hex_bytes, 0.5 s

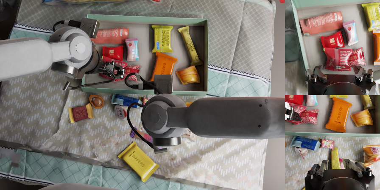R 44 1112 200, -1 98 18, 100 0 4, 37. L -95 1145 328, 23 97 8, 95 -20 -24, 79. Camera 1170, 0 97 23, 100 0 0

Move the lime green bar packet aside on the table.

7F57F49D57F27E98189867FD80964880480280016F
